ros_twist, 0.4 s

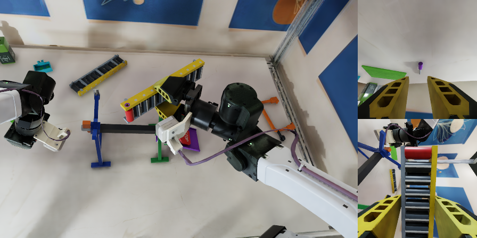R 327 -32 278, 53 84 -9, 7 6 100, 54. L 348 336 52, 14 42 -90, -96 26 -3, 32. Camera -1 -2 699, 53 -14 -84, -8 -99 12

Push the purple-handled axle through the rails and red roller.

right_twist: {linear: {x: 0.000, y: 0.000, z: 0.000}, angular: {x: 0.00, y: 0.00, z: 0.00}}
right_gripper: {position: 0.042}
left_twist: {linear: {x: 0.002, y: 0.000, z: 0.002}, angular: {x: 0.00, y: 0.00, z: 0.00}}
left_gripper: {position: 0.033}
